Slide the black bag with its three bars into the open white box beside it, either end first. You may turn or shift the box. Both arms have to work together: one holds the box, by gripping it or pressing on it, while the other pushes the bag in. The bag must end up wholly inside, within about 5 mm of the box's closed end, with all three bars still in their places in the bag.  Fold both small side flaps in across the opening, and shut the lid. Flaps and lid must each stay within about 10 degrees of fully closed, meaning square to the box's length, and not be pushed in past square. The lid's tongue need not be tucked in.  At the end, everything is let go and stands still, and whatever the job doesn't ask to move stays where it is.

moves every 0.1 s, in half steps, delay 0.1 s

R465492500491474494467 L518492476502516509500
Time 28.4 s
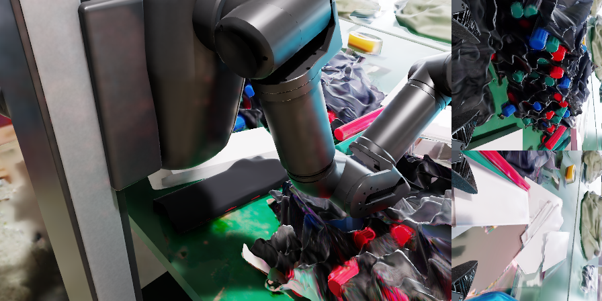C535 R640624466538559571587503451093e548610388 L446624549574559532538502408093e391604447

R430486499484448490467 L535484451504534517500
R421490493479442486473 L544482441505542522500
R419496494479442486489 L542486440504540524500e441454531
R416500498479440486500e540472430 L544490439505540522500e444452535
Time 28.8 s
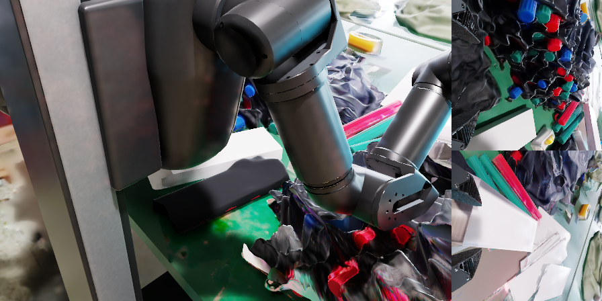C535 R625621467514566574599491490061e554608376 L454621539571568515513508401093e384599452

R417504496479440486500e542466440 L543494435503542521500
R417508496477440486500 L543500435503542521500
R416512498479440486500 L543502436505542522500
R418512500481440487500 L541506434505542522500
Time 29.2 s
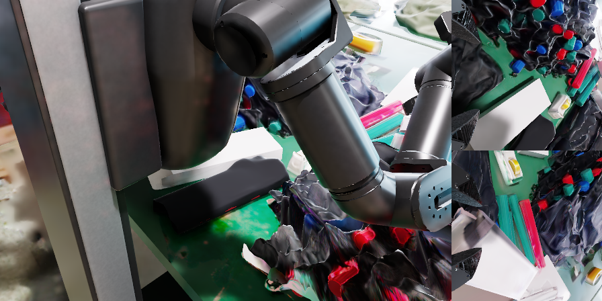C535 R606621466489576564592483536061e562601366 L462621526562578498483510402093e376590462

R420514499479442486500e546454481 L541508434505542522500
R422516499479442486500e552446488 L539512434502542523500
R424518498479440486500 L539516434502542523500
R422522499478440488500 L536518439503542521500
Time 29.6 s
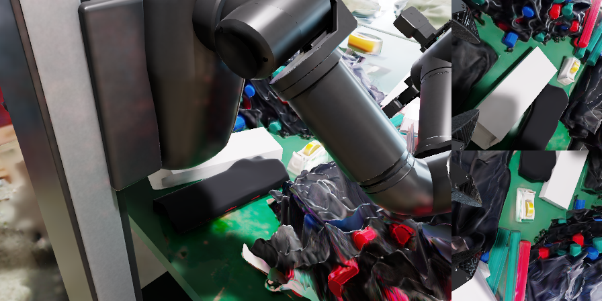C535 R589625466473586543566484573061e570593365 L470623513546588484455507411093e373582479

R423522501481440487500 L532516444505542522500
R431520503481440487500e540458539 L526516455505542522500e531436623
R435520504481440487500e540454547 L520516460505544522500
R453518499479440484500 L509510480503526513500
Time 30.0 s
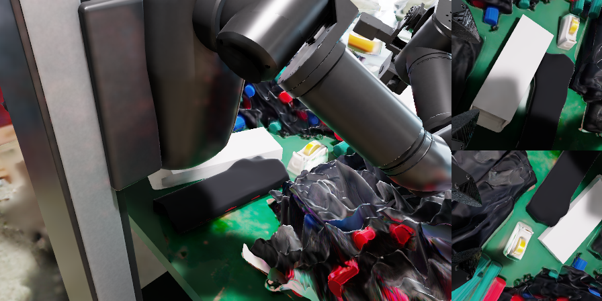C535 R574629466468593517526492596061e576587373 L476626503526593476430501429093e377572499

R454518501479440486500 L501502496501508504500
R474510506487466493500
R493502502497492497500e509484513
R504498499
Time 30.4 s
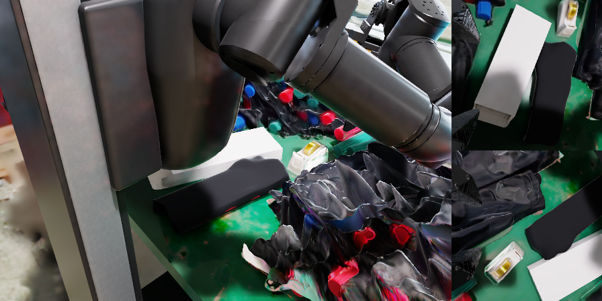C535 R568632466471596500500500600061e579583381 L476627502523594475427500431093e380568506

hold
hold
hold
hold
R473514518501488496489 L489530470493508494460
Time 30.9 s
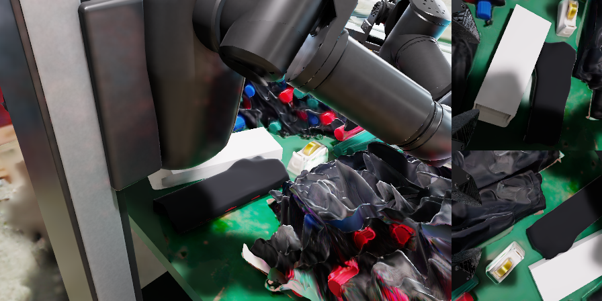C535 R568631466471596500500500600061e579583382 L476627502523594475427500431093e378570502

R448528534502476492489 L478558441484516490460
R430536542502470492492 L465574425476516490460
R435540539502470492500e500488549 L466574430478516490460
R437544538504470493500e502480548 L467572428478516490460
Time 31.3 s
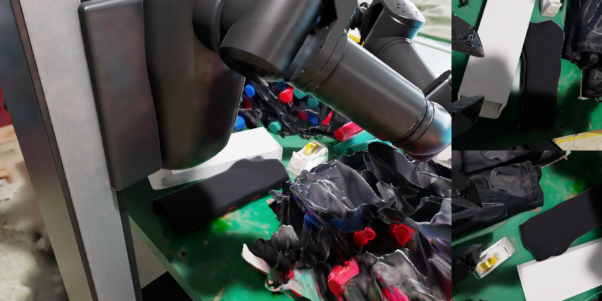C535 R556638473477597498482498598051e577584390 L472639489527588460418499442047e373573491

R446546534502472490500 L470572422478516490460
R445552532500472492500 L472572421478516490466
R443556529502472492500e487494552 L473572419478518490481
R453558521502472492500e491488545 L478566424478518490495
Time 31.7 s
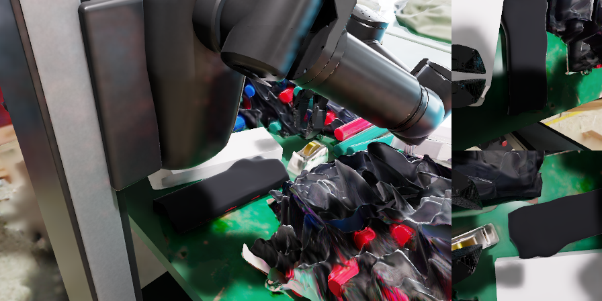C535 R545649480483598496463498593051e576583399 L467652473529577444411499454000e371574485

R466556512500470490500 L483558430480520491500
R473552510502472490500 L488548439480520491500
R476548506502472490500 L493542445480520491500
R489528503500484494500e495492519 L497526470487510495500
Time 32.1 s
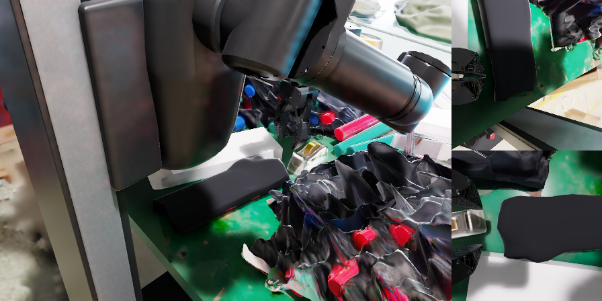C535 R539660482491599495444500583051e574582406 L465662461525566429406501467000e374578488

R496508501e501488511 L498510491
R503498503
hold
hold
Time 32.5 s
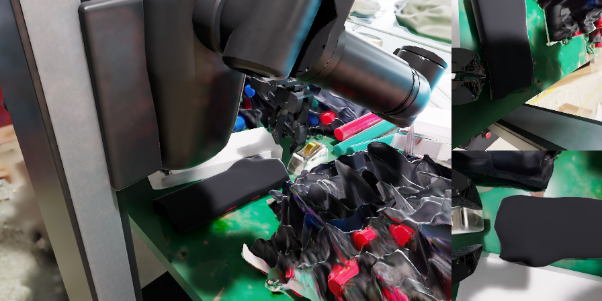C535 R539661482493600494442501582051e573582408 L465663460525564428405501468000e376581488

hold
R497532497 L501516496
R493566494 L503532495
R489576487 L504540491498500500500
R487568486 L507538489497500497500
R486548488 L512538484
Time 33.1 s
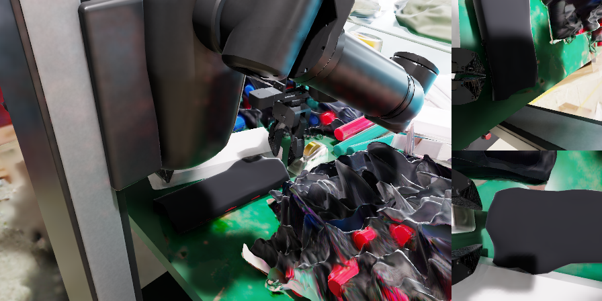C535 R538673482493600495443500582051e571585408 L465670458525563427405501468000e378586487

R483532485 L515536483496500499500
R475516485499494504500 L512520462
R467506484499488506500 L505512446
R461502482497482505500 L493506430498490501500
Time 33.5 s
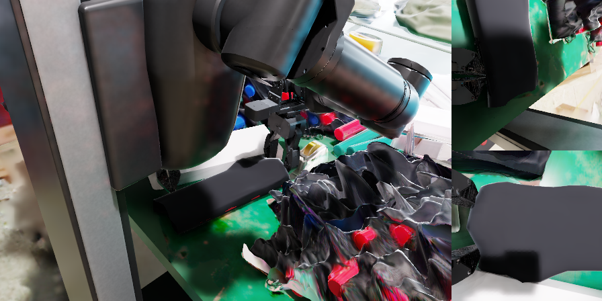C535 R534677479492599494440500580051e569587408 L469674452526562426405502468000e379589483

R452502478494476507500 L483502421494480500500
R452500476492476506500 L483498421494478499500
R459500475492478506500 L486498424496478499500
R459502473494476507500 L490496423496478499500
